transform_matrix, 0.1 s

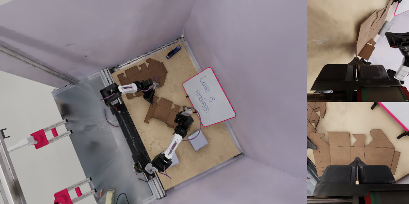R 421 -30 88, 29 59 -76, 67 -69 -27, 0. L 286 159 62, 30 -70 -65, 45 -49 74, 2. Camera 236 43 1490, 4 8 -100, 89 -45 0
right matrix: 0.681 0.674 0.287 0.421 0.433 -0.686 0.585 -0.030 0.591 -0.274 -0.758 0.088; gripper: 0.000
left matrix: 0.840 0.453 0.299 0.286 0.516 -0.493 -0.701 0.159 -0.169 0.743 -0.648 0.062; gripper: 0.002

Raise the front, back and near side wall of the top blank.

right matrix: 0.747 0.620 0.239 0.439 0.371 -0.687 0.624 -0.010 0.552 -0.378 -0.744 0.055
left matrix: 0.840 0.452 0.300 0.286 0.516 -0.494 -0.700 0.159 -0.168 0.742 -0.648 0.062; gripper: 0.000
